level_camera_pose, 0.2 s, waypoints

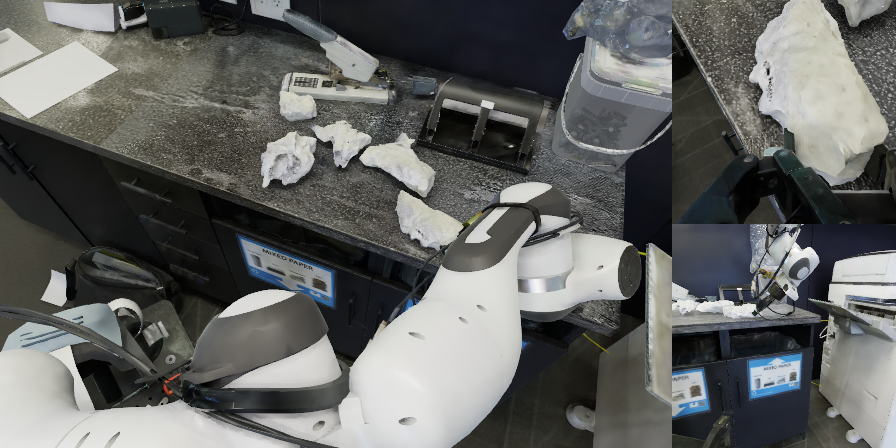R 242 726 471, -41 70 58, 81 0 58, 50. Camera 749, 0 81 58, 100 -1 0
R561682368459570558581500558050

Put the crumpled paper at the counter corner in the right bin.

R560677367459571558581500558010
